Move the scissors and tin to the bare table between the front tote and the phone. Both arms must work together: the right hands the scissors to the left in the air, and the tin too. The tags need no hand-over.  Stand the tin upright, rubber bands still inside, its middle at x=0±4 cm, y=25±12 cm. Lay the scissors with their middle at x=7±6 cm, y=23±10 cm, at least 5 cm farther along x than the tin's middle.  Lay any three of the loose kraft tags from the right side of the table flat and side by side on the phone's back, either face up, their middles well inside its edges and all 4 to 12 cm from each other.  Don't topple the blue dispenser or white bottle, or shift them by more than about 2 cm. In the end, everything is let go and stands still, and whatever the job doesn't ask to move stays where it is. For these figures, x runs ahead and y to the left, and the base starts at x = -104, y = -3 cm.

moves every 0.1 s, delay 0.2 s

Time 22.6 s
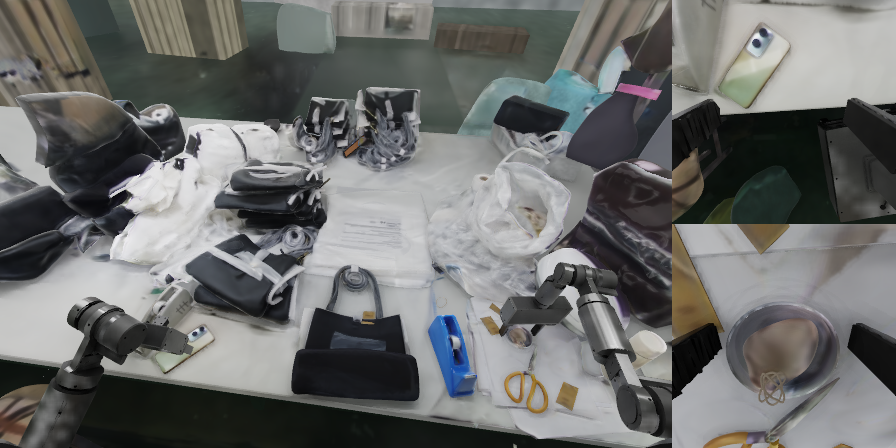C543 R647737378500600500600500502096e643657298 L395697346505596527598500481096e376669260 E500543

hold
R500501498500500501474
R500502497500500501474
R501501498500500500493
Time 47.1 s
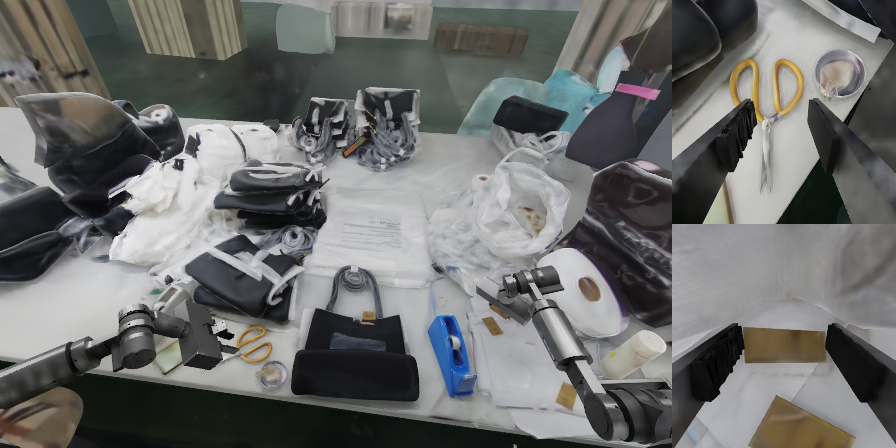C542 R642736400535588532566501425061e628660296 L429714357544587524548500412053e334651286 E500543

R487467490
R484458488502500498500
R481450486503500496500
R475458484503493497500
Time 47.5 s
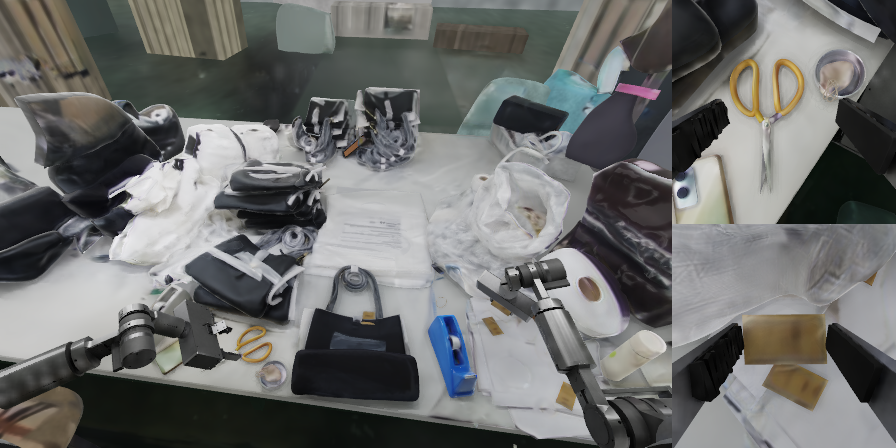C543 R637722395536588532566501425061e627662292 L429714357544587524548500412083e334651286 E500543

R470466482503486498500
R472478482502477498500 L505500499501501499500
R474488485502469499500 L510499499
R475493483501468500500 L521498497501502498500
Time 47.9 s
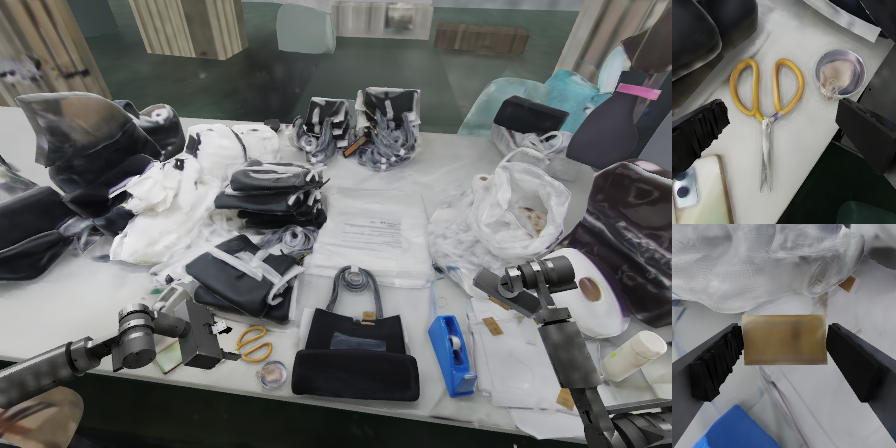C543 R625704388533585542578501437062e627664284 L429714357544586524548500412083e334652286 E500543

R474496482501467500500 L531496496501502496500
R473497482502467499500 L540495495502503495500
R473498481501468499500e532496481 L547494495503504495500
R473499481501468500500e531494487 L549494494502504495500
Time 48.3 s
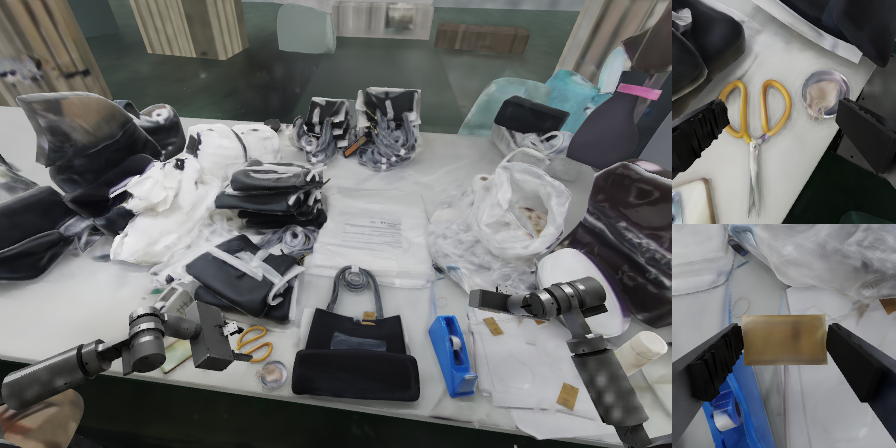C543 R612701381507583555599502484062e642666273 L440713355549584524545500411083e340654287 E500543

R472499482501468500500 L551494493502504494500e533512498
R473500482501468499500 L551494493503504494500e534512496
R473500483502468499500 L550495493502504494500
R472501483501468499500 L550496493502504494500
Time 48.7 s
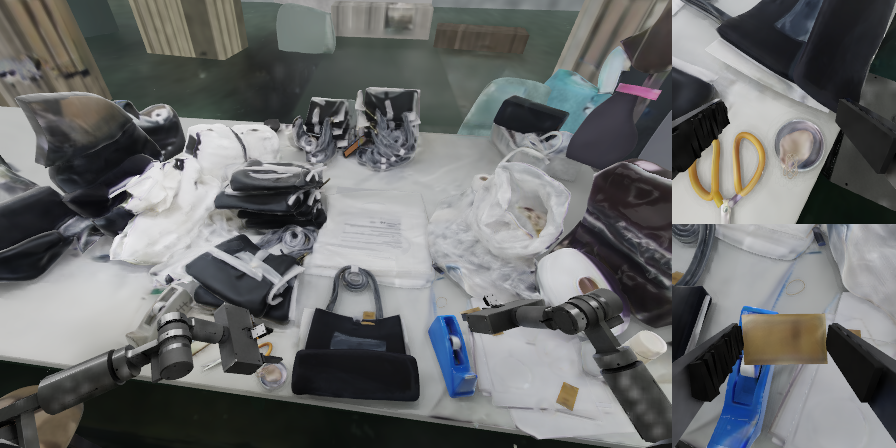C543 R600700373482582554596502529062e655663268 L459711354556579525540500408083e351658287 E500543

R472501483501468500500 L551496493503504494500
R466501481501468500500 L550496492502504495500
R461502479501467499500 L550497492501503496500
R458503479501467499500 L551497492501503495500
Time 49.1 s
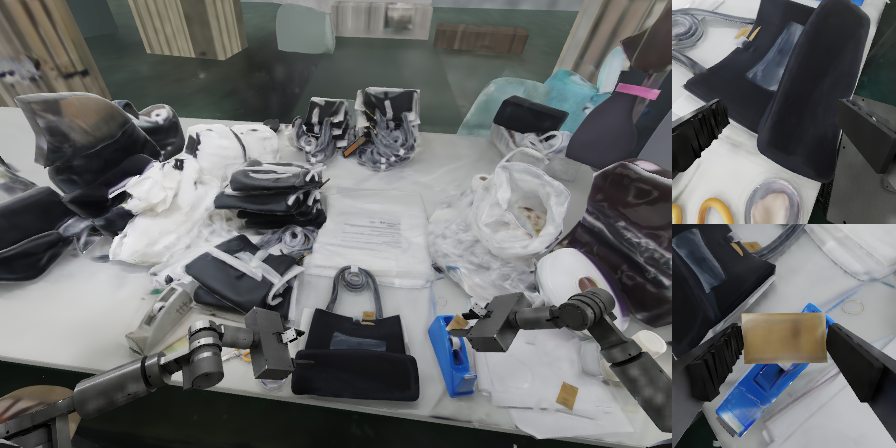C543 R584700363455581537564501577062e665659273 L484709350565572524534500406084e367661288 E500543

R457505479500468500500 L551497492501503495500
R458505480500469500500 L550497492502503496500
R460505481501471500500 L550497491502503496500
R466504485500476500500 L550498491501503496500
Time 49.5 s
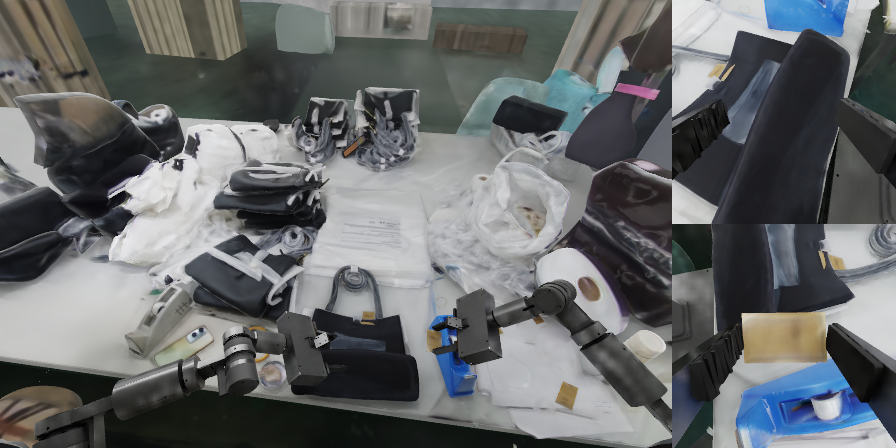C543 R568702354444582513523500597061e661658283 L504708348571567522530500405084e381662289 E500543

R473504488500480500500 L550499492501503496500
R481502492501487500500 L544499494501503496500
R488501496500492500500 L540500495501502496500
R494501498500496500500 L534501498e531491498
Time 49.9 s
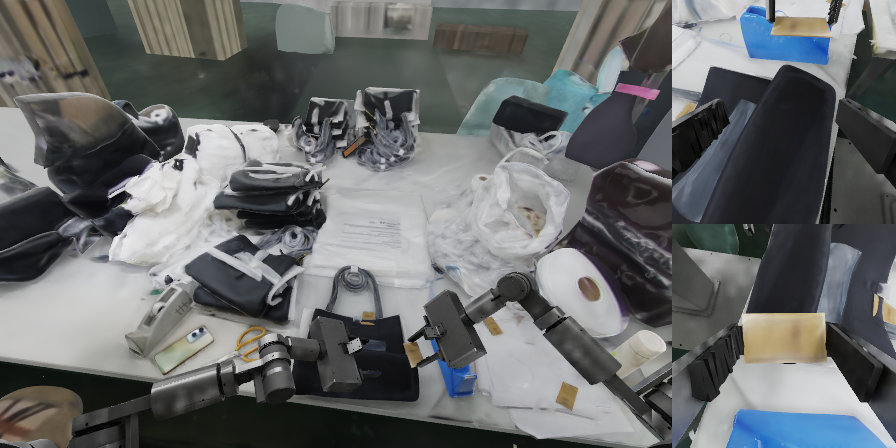C542 R553705346444582490482500598061e649658295 L528707344576561520525500403084e399659289 E500543

L529501500501501499500
L526502502
L523503503
L517502503
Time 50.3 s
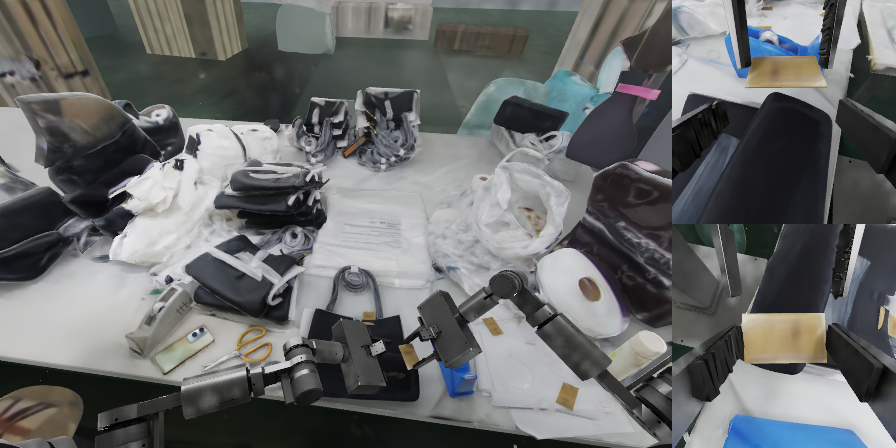C542 R551705345444582487477499597061e646658297 L543708344579558520524500403084e411655290 E500543

L512501502
L506500501
Le500498505
Le498499505
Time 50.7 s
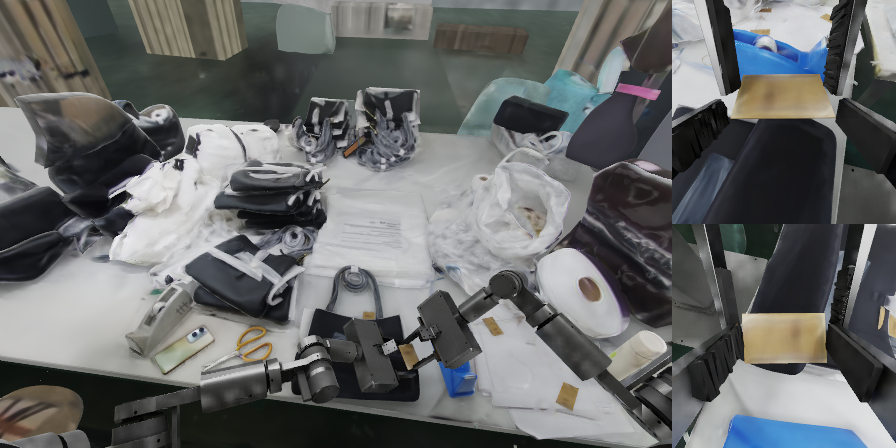C542 R551705345444582487477499597061e646658297 L549709345579558520524501403084e418651291 E500543

hold
hold
hold
hold
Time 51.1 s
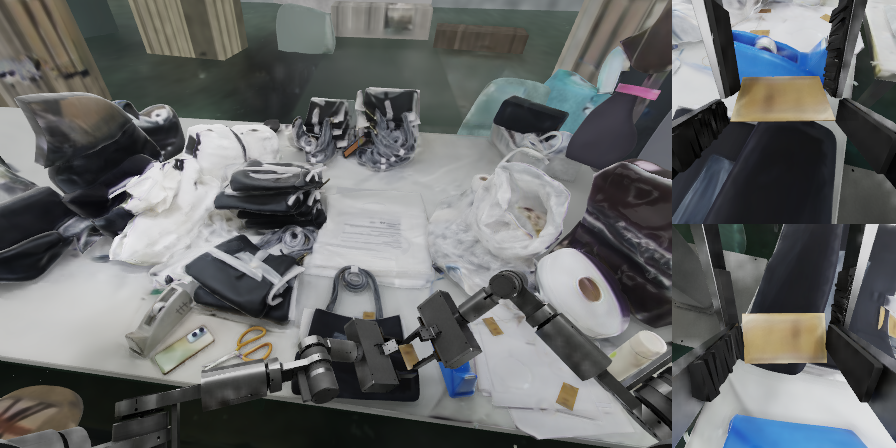C542 R551705345444582487477499597061e646658297 L549709345579558520524501403084e418650293 E500543

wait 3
L500500500499500500474
L500500500499500500474
L500500500501500500492
L500500500500500500493
L500500500499500500493
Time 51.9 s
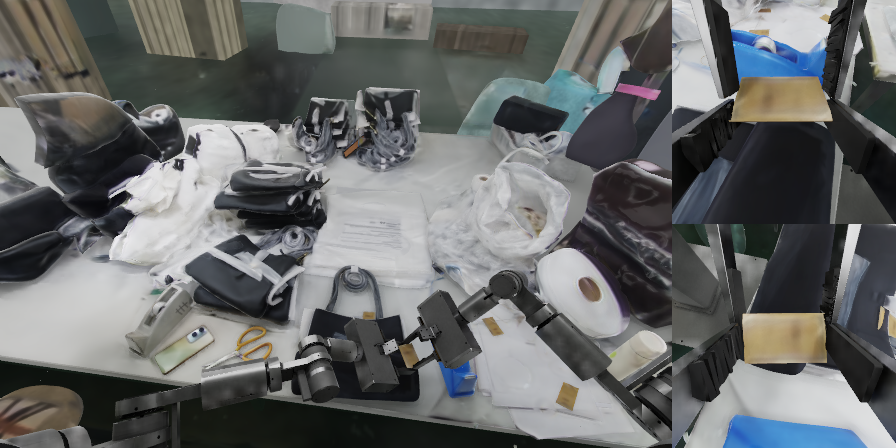C542 R550705345444582487477499597061e646658297 L549709345579558519524500403065e418650293 E500543

hold
hold
hold
hold
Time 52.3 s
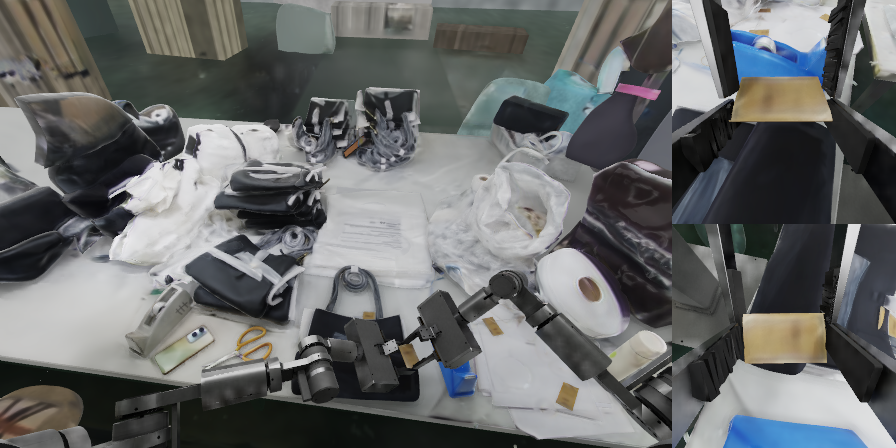C542 R550705345444582487477500597061e646658297 L549709345579559519523500403065e418650293 E500543

R501500500500500500522
R501500500500500500522
R500500500500500500505
hold
hold
